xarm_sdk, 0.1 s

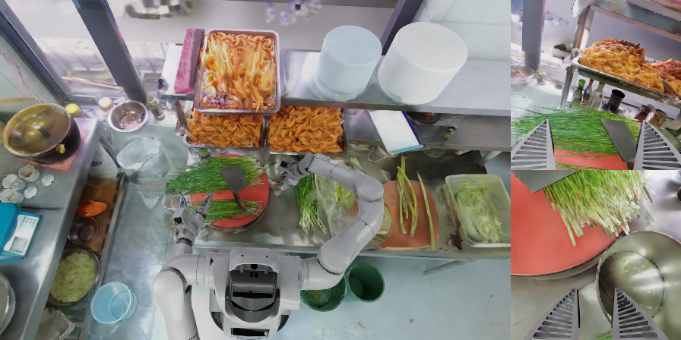R 554 -133 149, 16 33 -93, 96 -28 7, 47. L 355 251 371, 93 -3 -38, 9 -95 30, 119. Camera -145 6 1602, 46 0 -89, 4 -100 2
right.set_servo_cartesian([553.6, -132.8, 149.1, 175.8, -21.2, 75.1])
right.set_gripper_position(331)
left.set_servo_cartesian([355.0, 251.0, 370.8, 141.7, -61.4, 40.2])
left.set_gripper_position(842)

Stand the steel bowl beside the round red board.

right.set_servo_cartesian([555.6, -130.7, 146.8, 175.9, -21.4, 74.9])
right.set_gripper_position(342)
